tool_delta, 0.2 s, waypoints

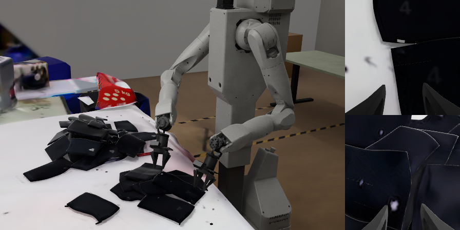R -65 845 1596, -12 82 -56, -94 8 32, 39. L 123 876 1454, -41 81 -41, -76 -6 65, 44. Base. Camera 935, 0 34 94, 100 0 0

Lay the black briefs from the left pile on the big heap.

R505498503500500500499 L499497500500500500499 B500500500
